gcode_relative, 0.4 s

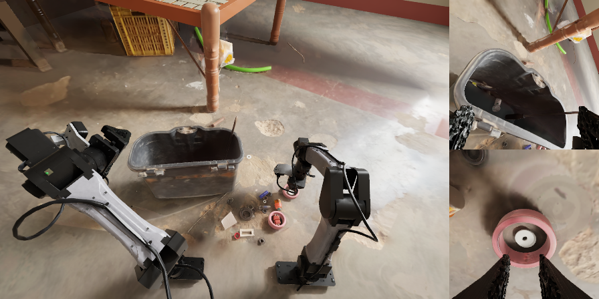R 332 -238 59, -4 0 -100, 94 -34 -4, 28. L 236 361 427, 87 -9 -49, 34 -62 71, 94. Camera -101 56 850, 62 2 -78, 4 -100 1

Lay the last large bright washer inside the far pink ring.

T1 G91 G1 X86.8 Y57.1 Z19.0 A6.0 B-4.6 C-21.4 S48.0
